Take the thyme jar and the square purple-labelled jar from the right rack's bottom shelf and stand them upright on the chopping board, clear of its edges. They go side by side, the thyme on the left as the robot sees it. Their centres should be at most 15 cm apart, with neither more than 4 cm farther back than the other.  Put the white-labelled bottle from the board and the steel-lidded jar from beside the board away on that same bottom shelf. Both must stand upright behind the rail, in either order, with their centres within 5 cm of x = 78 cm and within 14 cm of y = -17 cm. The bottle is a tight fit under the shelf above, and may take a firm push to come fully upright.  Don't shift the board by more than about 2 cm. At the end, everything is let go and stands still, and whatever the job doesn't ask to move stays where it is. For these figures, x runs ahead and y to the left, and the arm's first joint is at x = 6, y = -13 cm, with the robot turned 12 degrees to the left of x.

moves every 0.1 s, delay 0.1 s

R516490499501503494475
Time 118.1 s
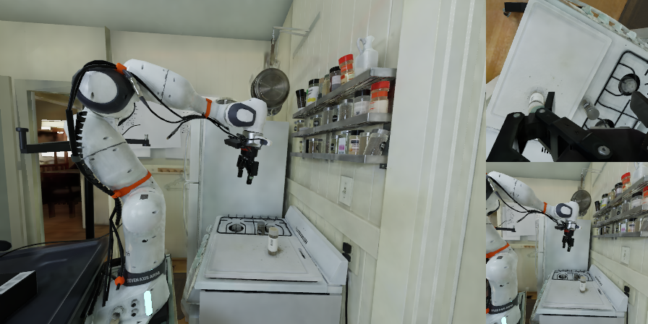C505 R504538432487599509455486588086e406469369

R532480498501506487475
R551467495501510480478
R562458493501513475488
R567452492501514472500
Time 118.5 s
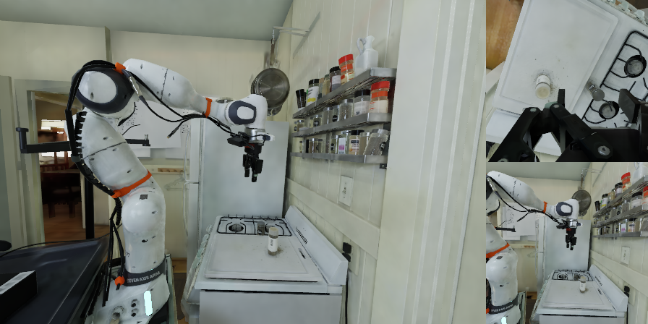C505 R514533432501599512459490590063e406469369

R569451492501515471500
R569451492501515471500
R569452492501515471500
R570452493501515472500
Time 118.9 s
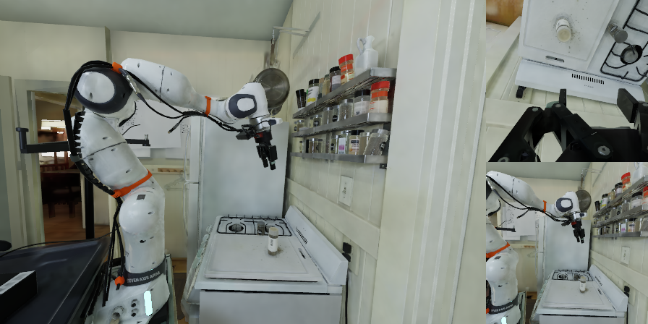C505 R535519431532594513470497595061e405469371

R571453494501515472500
R573454494502515472500
R574455495502515472500
R574455495502515473500
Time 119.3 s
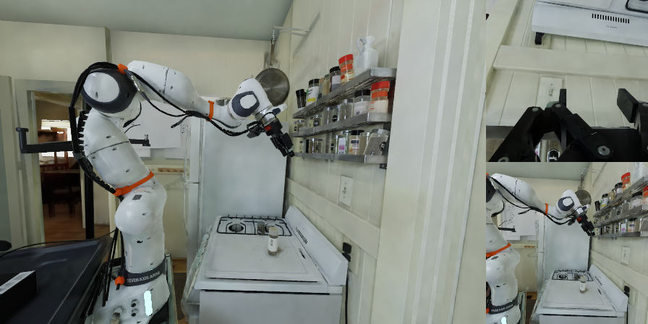C505 R556504429561579508485501599061e407469375

R575455495502515473500
R570458496502513475500
R565461497502512477500
R545474498502508485500
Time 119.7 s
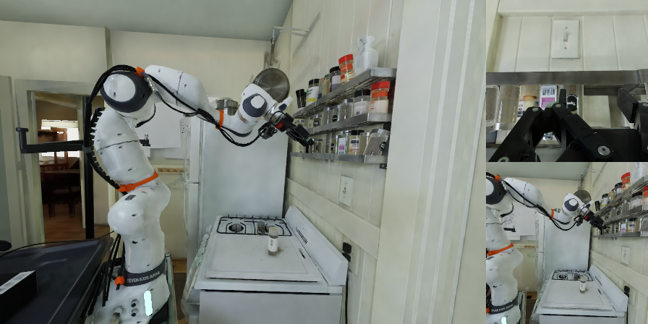C505 R576491427581558499500501600061e414467382

R528484500501504492500
R514490501501502497500
R507492500
R504494500
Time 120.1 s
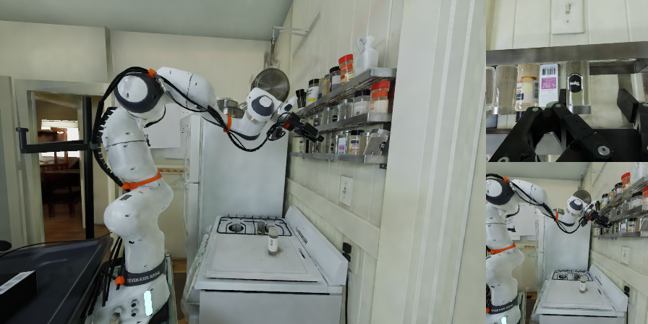C505 R584487427586551497504499600061e420467385

R504496499
R504498499
R503500499
R502501499
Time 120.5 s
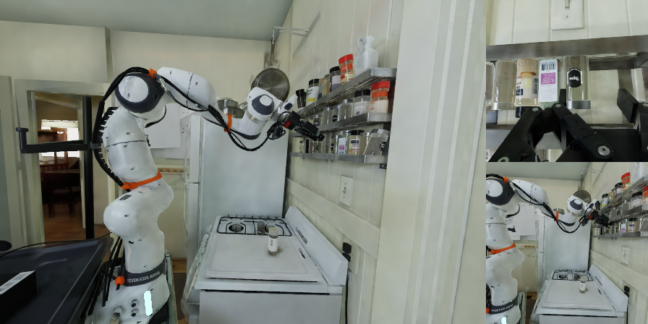C505 R585485427587550496505499600061e421467385

hold
hold
hold
hold
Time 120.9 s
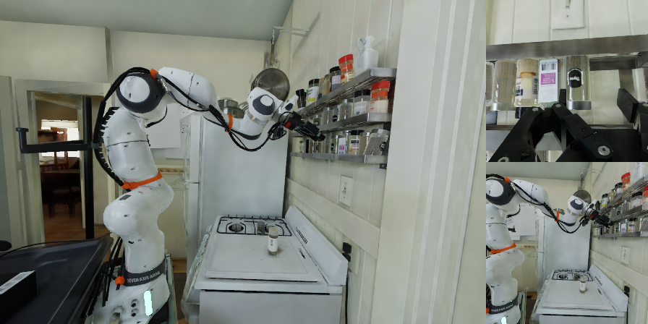C505 R585486427586550496505499600061e422467385

R510511499499501500490
R521522498499502500490
R528528498500502500492
R531528499
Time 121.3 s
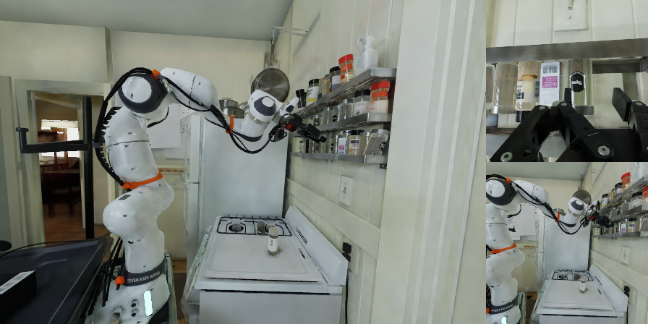C505 R587489426586550494507501600051e424467386

R529520501
R524512502
R520506504
R517503506
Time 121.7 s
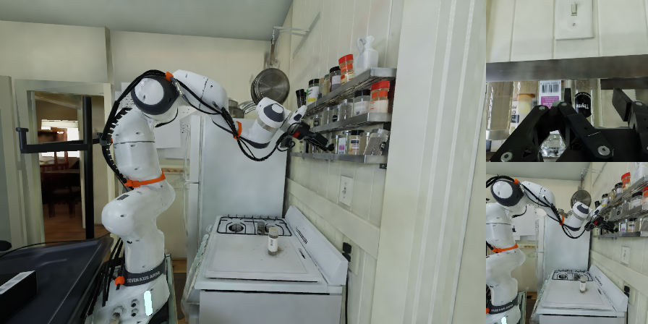C505 R595496425586551492509501600051e432467386

R515501508
R515500509
R515499508
R516499508
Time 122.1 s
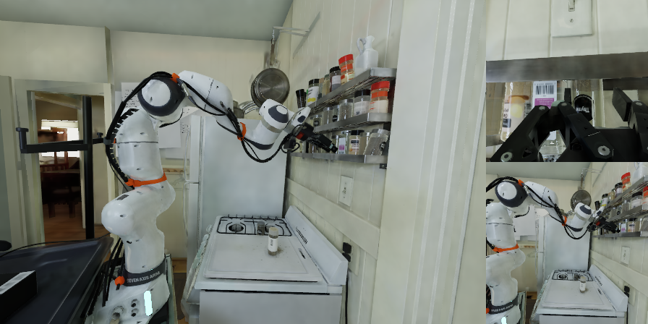C505 R599497426586550493508500600051e436467386

R516500507
R516500507
R516501506
R516501506
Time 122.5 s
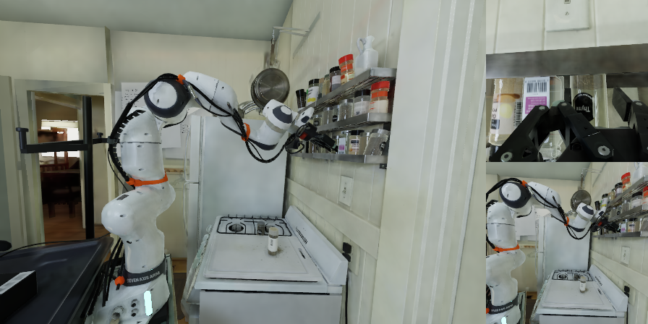C505 R603496428586550494507500600051e440468386

R512501505
R507501504
R503501504
R501501503
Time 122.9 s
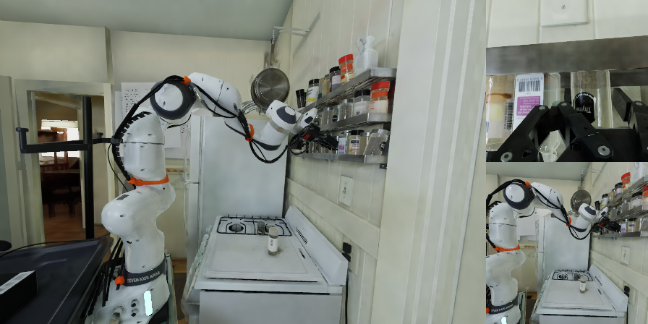C505 R607496428587550494507499600051e444469385

R500501503
R499501502
R499501502
R500501502
